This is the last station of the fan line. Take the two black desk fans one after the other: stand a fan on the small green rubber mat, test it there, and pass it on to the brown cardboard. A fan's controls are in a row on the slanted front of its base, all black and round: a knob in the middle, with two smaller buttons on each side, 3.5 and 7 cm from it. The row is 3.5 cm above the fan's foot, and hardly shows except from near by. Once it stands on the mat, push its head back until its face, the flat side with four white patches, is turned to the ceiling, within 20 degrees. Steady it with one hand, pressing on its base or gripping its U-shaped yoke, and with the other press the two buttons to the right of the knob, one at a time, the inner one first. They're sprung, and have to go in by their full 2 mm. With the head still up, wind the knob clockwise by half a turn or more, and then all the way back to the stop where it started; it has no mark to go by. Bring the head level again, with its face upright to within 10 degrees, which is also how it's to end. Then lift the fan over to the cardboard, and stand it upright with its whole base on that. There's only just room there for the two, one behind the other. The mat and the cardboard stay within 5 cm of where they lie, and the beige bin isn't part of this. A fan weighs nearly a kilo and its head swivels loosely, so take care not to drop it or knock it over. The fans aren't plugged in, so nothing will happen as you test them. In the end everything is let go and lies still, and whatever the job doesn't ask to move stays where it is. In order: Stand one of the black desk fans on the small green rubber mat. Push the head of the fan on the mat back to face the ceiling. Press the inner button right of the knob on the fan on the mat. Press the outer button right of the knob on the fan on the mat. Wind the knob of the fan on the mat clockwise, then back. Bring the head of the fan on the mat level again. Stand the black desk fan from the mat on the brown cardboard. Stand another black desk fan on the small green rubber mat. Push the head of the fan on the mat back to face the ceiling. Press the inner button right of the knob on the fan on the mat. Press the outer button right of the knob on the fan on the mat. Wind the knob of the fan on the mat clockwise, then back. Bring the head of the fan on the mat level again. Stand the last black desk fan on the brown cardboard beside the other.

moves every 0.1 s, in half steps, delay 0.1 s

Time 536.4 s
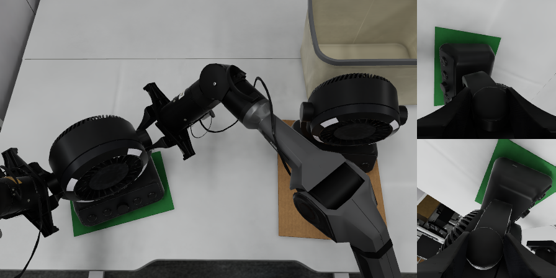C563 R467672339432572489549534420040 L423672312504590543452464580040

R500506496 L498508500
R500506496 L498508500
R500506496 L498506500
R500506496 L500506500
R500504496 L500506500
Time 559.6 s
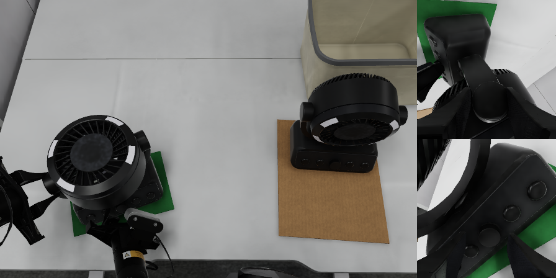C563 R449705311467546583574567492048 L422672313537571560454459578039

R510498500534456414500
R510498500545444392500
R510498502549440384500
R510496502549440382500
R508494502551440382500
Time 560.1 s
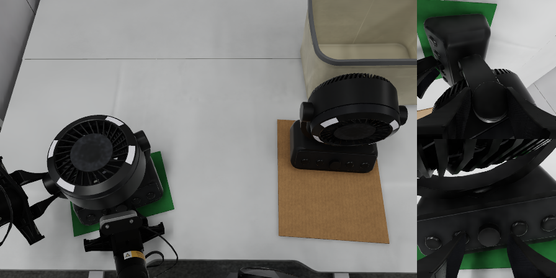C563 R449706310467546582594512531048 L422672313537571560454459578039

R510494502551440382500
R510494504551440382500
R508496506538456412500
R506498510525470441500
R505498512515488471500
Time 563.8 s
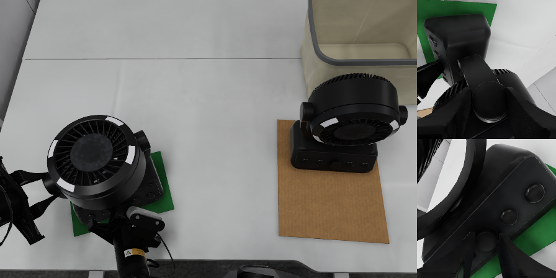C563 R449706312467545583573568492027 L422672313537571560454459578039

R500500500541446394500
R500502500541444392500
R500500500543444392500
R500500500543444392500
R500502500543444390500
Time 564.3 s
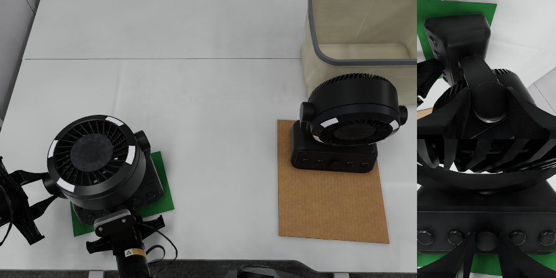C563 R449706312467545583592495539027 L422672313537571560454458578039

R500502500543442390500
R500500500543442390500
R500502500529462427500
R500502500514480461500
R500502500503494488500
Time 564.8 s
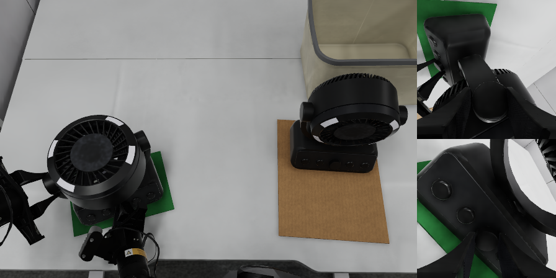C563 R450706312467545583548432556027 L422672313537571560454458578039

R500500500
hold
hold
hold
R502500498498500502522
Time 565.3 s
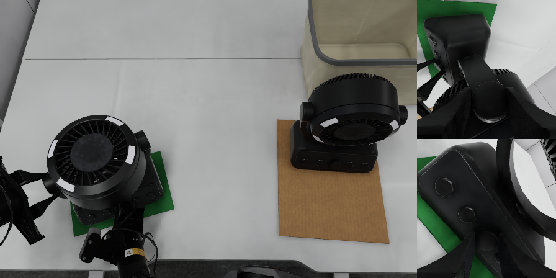C563 R450706312467545583544429555027 L422672313537571560454458578039

R502498496498500502522
R504496490498502504514
R503490486498502506500
R501486486498502506500
R500488490495506512500
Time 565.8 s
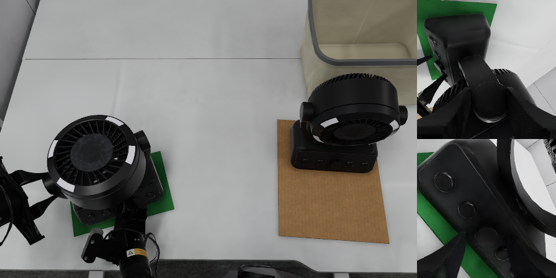C563 R451707312468546583544430556048 L422672313537571560454458578039

R498490492493510520500
R498494492477530559500
R498492492464548592500
R496492492455560616500
R496494492452564624500
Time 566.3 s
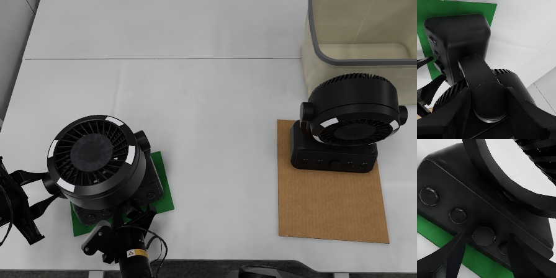C563 R451706312468546583566448554048 L422672313537571560454458578039

R496492492450566628500
R494494492450566628500
R494494492450564628500
R492494490450564626500
R490496494462546594500
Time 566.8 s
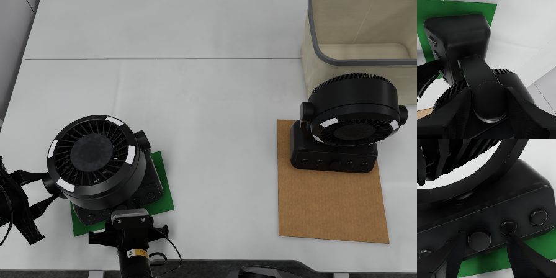C563 R451706312469546584590543509048 L422672313537571560454458578039

R488498497477528561500
R484498501489512531500
R484500501495502514500
R486502501496498506500
R490504500
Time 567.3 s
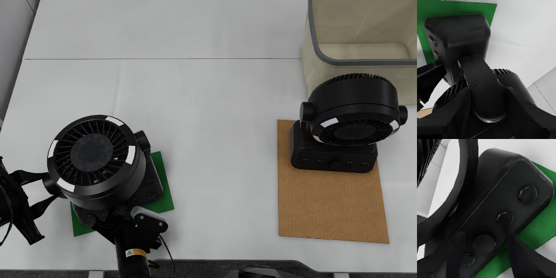C563 R451705312469546583570571487048 L422672313537571560454458578039

R490504498
R490502496
R490502496
R490502496
R492502496
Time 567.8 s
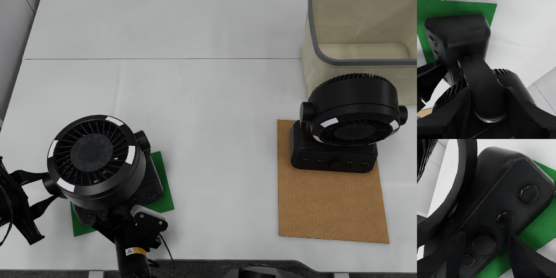C563 R450706312469546583569571487048 L422672313537571560454458578039

R494500496
R496498498
R498498498
hold
hold
R498500498502500500472
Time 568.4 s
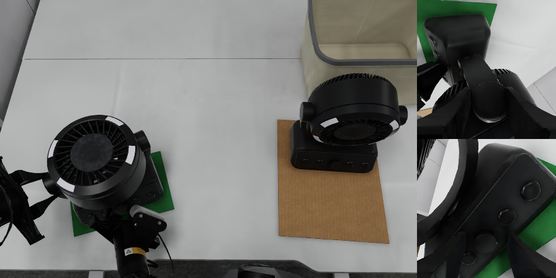C563 R449706312468546583569571487048 L422672313537571560454458578039

R498500498502500498472
R500500500502500498485
R502500500502500496494
R500500500516480461494
R500500500531462427494
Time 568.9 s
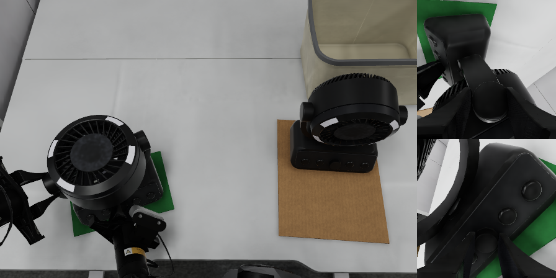C563 R449706312468546583570570489027 L422672313537571560454458578039

R500500500540448402504
R502500500543444392500
R502500500543442390500
R502500500545442390500
R502500500545442390500
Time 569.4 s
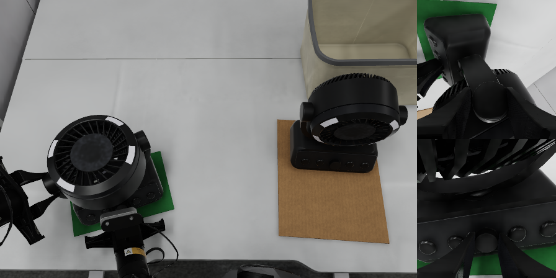C563 R449706312468546583595519527027 L422672313537571560454458578039

R502500500545442390500
R502502500545442390500
R502500502545442390500
R502500502531460425500
R502500500516478459500
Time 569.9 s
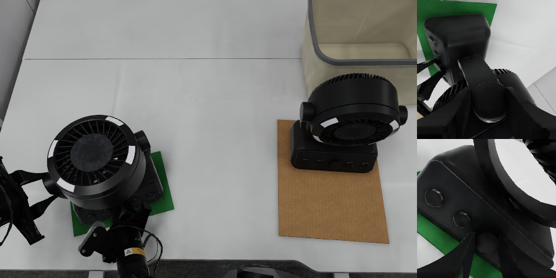C563 R449706312468546583556438556027 L422672313537571560454458578039

R502500498507490482500
R502500498505492486500
R502500500505494488500
R502500500504494490500
R502500500504496492500
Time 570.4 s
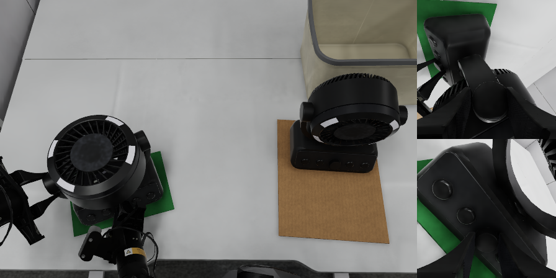C563 R449706312468546583547432556027 L422672313537571560454458578039

R502500500502496494500
hold
hold
hold
hold
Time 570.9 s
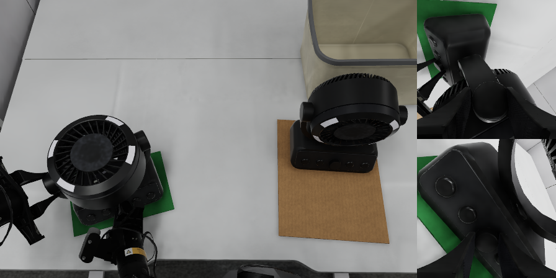C563 R449706312467545583543429556027 L422672313537571560454458578039

hold
R500500500498502502514
R500500500498502502512
R500500500498504504507
R500500500498504506500
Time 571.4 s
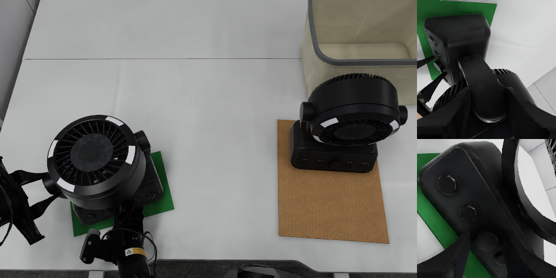C563 R450706312467546583540427556038 L422672313537571560454458578039

R500498500498504508500
R500498500498504506500
R521476475493502512500
R544452448489500519500
R554434446483498533500
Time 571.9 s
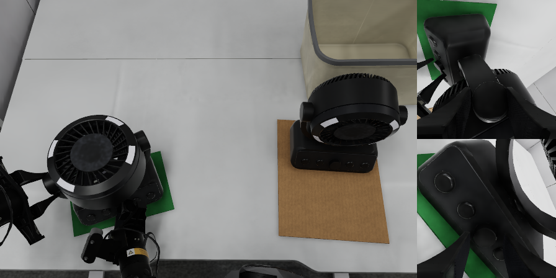C563 R451706312468546583543429556038 L422672313537571560454458578039

R546424456482496543500
R537422470480494547500
R533420480478494547500
R523408485478490545500
R516396489478488545500
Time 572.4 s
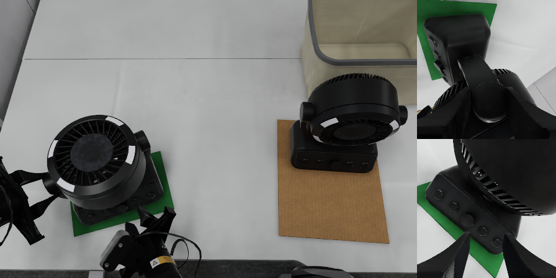C563 R462689302453546575560454565038 L422672313537571560454458578039

R502378494482486545500
R492368496486484543500
R480370509490480542500
R471374521492478542500
R462410546492480536500
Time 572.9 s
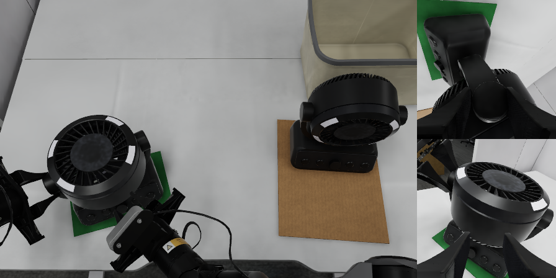C563 R461666302435537566564481574038 L422672313537571560454458578039

R455438560491480530500
R457460564491482524500
R477508527483492519500
R496550490475500515500
R507572468467506516500
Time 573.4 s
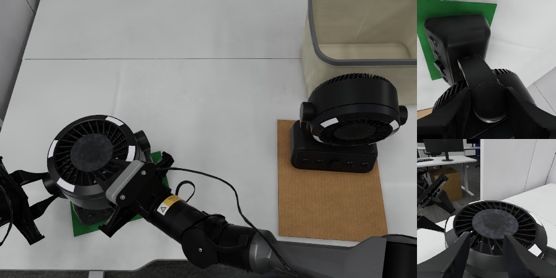C563 R455654312421526556559504581038 L422672313537571560454458578039

R510580465465508516500
R507584478465510518500
R503600484463510516500
R498608494461508514500
R494612500460508512500
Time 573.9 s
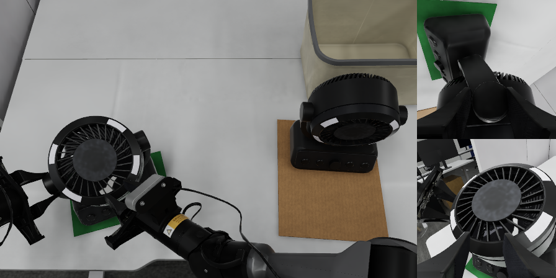C563 R457663307421526556562529573038 L422672313537571560454458578039

R489602515462508512500
R485588529465510514500
R480576545465512516500
R474560553467512518500
R478534545477508515500
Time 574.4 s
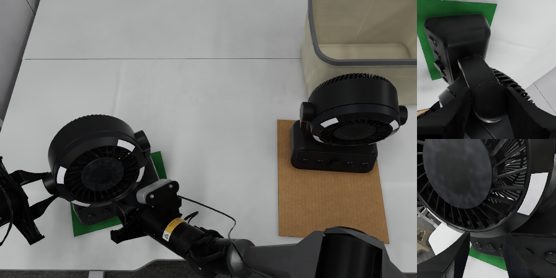C563 R455685310422536552562556555038 L422672313537571560454458578039

R484522535488504509500
R487514527
R487510523
R489508521
R493502516
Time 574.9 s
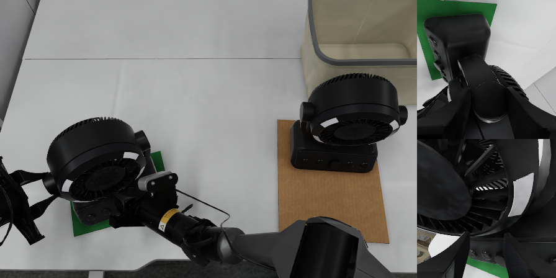C563 R452690314422537551561563548038 L422672313537571560454458578039

R495498512
R506496504
R514494499
R522492495
R522488495
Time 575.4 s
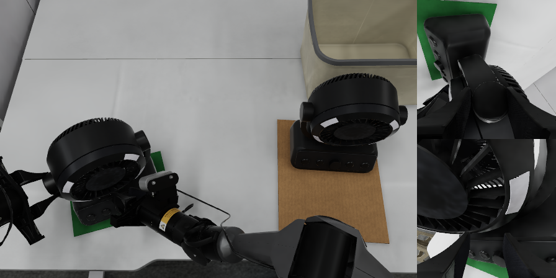C563 R452691315422537551561563547038 L422672313537571560454458578039

R518486495
R516486495506500502500
R514486495
R514486493
R510488496
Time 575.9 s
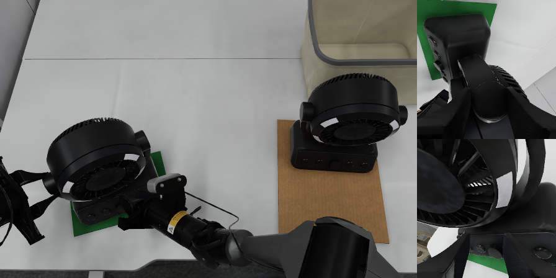C563 R457690313423538551562563547038 L422672313537571560454458578039

R506488498
R502490500
R500492500
R500492500
R500492500
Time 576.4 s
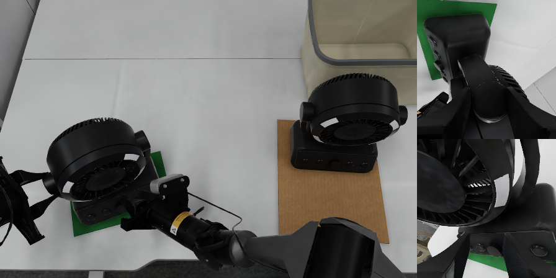C563 R458689313423537552562563547038 L422672313537571560454458578039

R500494500
R498496500
hold
hold
hold
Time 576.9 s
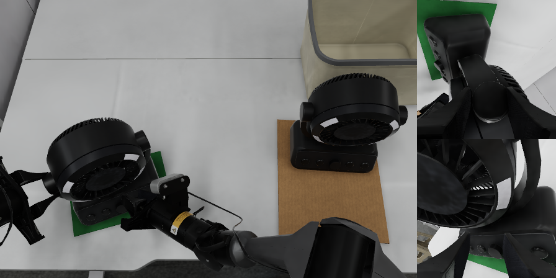C563 R458688313423536552561563548038 L422672313537571560454458578039

R524476503484502501540
R548452504470504501540
R566444507456510502533
R575452513452514500513
R573468515450518496500
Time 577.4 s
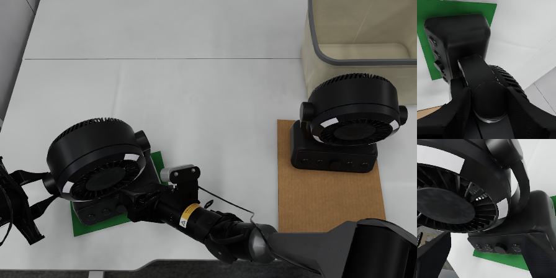C563 R464679314423541549561570538083 L422672313537571560454458578039

R571480515450520494500
R563486519452522494500
R555486524452524494500
R541482530454526496500
R533480533454528496500
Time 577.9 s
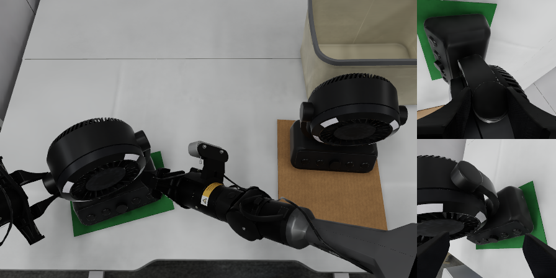C563 R476674316429555544565575510084 L422672313537571560454458578039

R524484535454530496500
R520486537456530496500
R512488540456528496500
R506496540456528496500
R500500536454528494500
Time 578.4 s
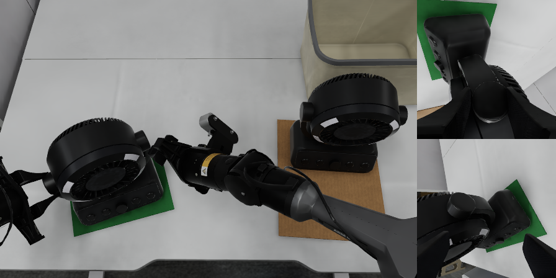C563 R480668324437567540564573477084 L422672313537571560454458578039

R496498534452530496500
R489496533452530496500
R487494533452530498500
R493502520464522498500
R493504516466520498500
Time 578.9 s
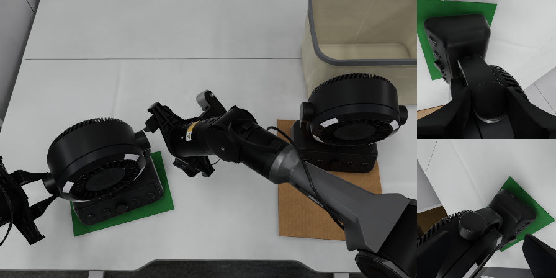C563 R477664332445578530557561446084 L422672313537571560454458578039

R489506515468520495500
R487504515468520497500
R494508510476516497500
R496510508478514497500
R494512508478514497500
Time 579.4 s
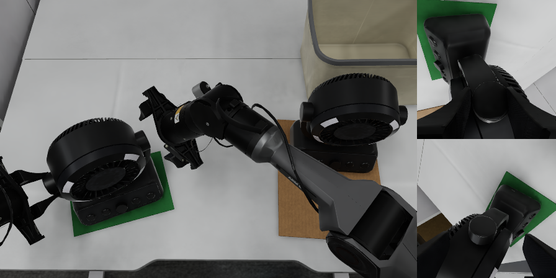C563 R474663336448582523551552431084 L422672313537571560454458578039

R492510508478514497500
R492512506476514495500
R494510506476514495500
R500512502482512497500
R504512500486508497500
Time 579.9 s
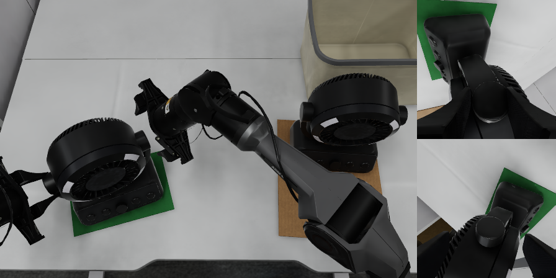C563 R471663338451585519546544423085 L422672313537571560454458578039

R506512500490506498500
R506510498492504498500
R506510498492504498500
R506510498492504498500
R506510498494502498500
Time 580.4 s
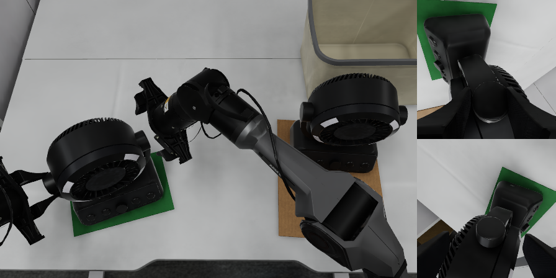C563 R471663338451586517545542421085 L422672313537571560454458578039

R504508500
hold
hold
hold
hold
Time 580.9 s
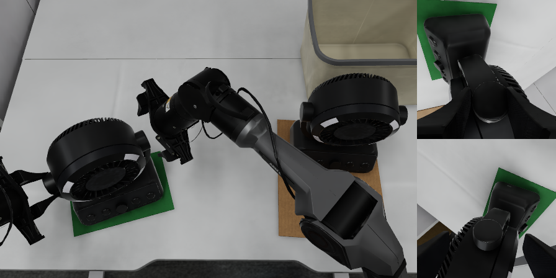C563 R472664338452586516544540420085 L422672313537571560454458578039

hold
R490514500500500498480
R484524501500500498480
R478530501500500500489
R478524503
R478516503
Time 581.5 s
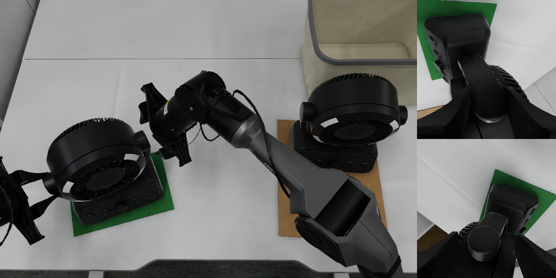C563 R471668338453587514545537419065 L422672313537571560454458578039

R480512503
R480510501502502502500
R482512501
R480512503
R482504505
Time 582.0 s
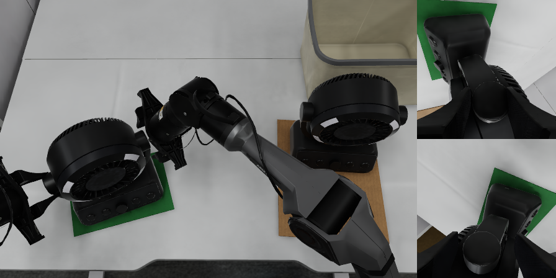C563 R468673338454588514545536418065 L422672313537571560454458578039

R486496505506500504500
R488492505506500504500
R490490504506500504500
R492492502
R492492502
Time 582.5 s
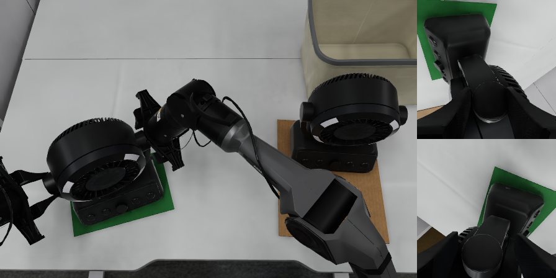C563 R467674338453587514544537418065 L422672313537571560454458578039

R494492502
R498494502
R500496502
R502496502
hold
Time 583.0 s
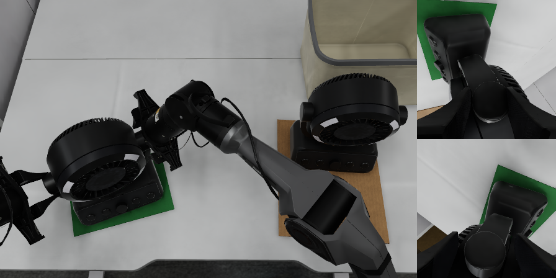C563 R466673338452587515544538419065 L422672313537571560454458578039

hold
hold
hold
hold
hold
R500500500500500500460
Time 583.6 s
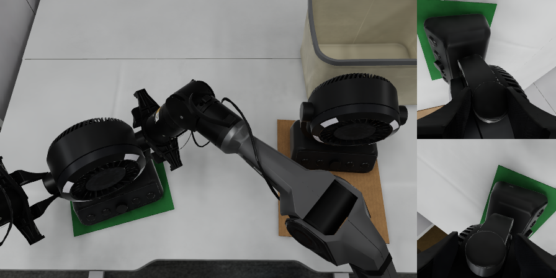C563 R466673338452587516544539419065 L422672313537571560454458578039

R500500500500500500460
R500500500500500500470
R498498502500502500481
R498498502500500500481
R498498502500500500481
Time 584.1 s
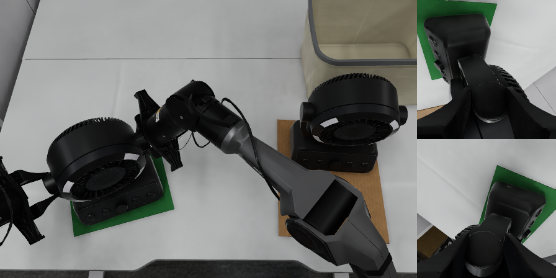C563 R466673338453587515544538419040 L422672313537571560453459578039

R504498492500514500490 L496500510500514500490
R509498482500528502490 L491500520500528500490
R507500484500526502490 L491500518500526500490
R504498492500514502490 L494500510500516500490
R510472498500506502490 L508476502498506500490
R520448499 L520448499
